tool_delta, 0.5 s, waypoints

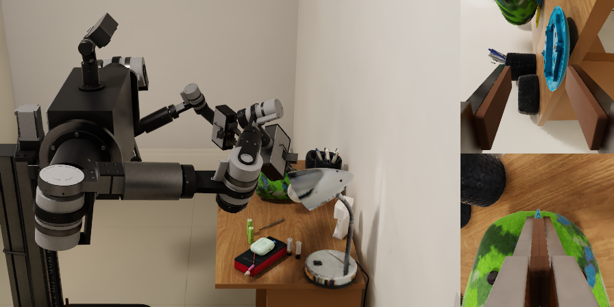R 191 983 1898, 52 78 36, -19 51 -84, 0. L 42 1043 2256, 52 11 -85, -12 99 6, 34. Camera 1083, 0 43 90, 100 0 0

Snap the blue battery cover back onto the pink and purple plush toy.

R500500500500500500500 L498524537500500500488
